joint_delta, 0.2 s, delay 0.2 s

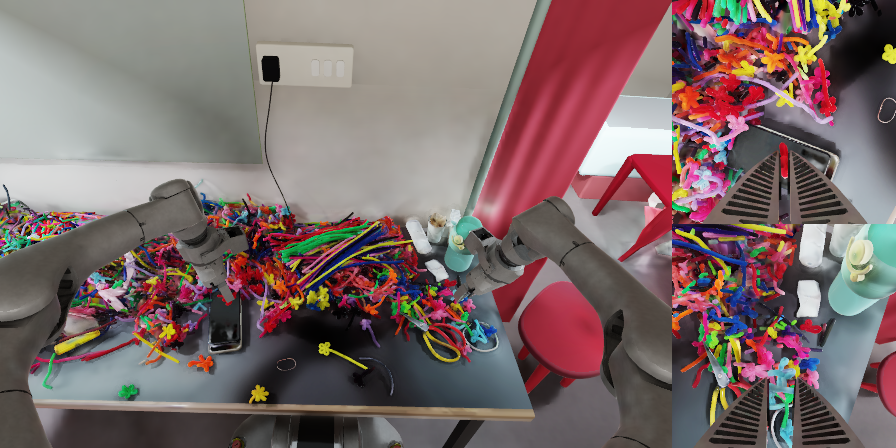R joints 8 -56 -96 -72 67 -68 27, 629 -366 106, 25 12 -96, 44 -90 0, 28. L joints -14 42 107 -77 -44 60 -55, 602 238 106, 7 -12 -99, -85 -53 0, 8. Camera -4 -22 962, 72 -1 -70, 2 -100 3

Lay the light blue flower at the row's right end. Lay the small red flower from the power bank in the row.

R502500499500500498500497 L498501501497503500500497
